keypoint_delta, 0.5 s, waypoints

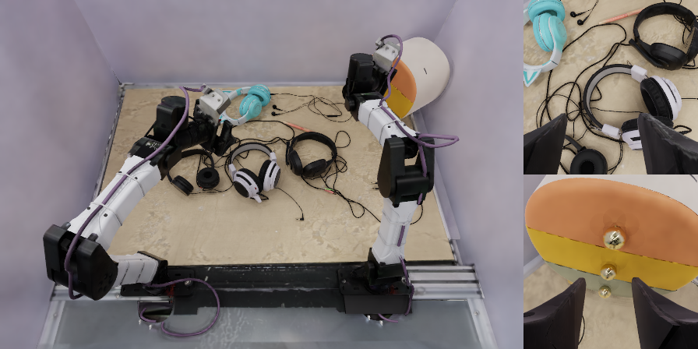R 374 734 733, 69 22 68, 71 -3 -71, 42. L -97 699 509, 63 44 64, 72 0 -70, 63. Camera 954, 0 88 48, 100 0 0

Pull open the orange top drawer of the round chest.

R523497520496496505503497498 L500500500497500503503500497
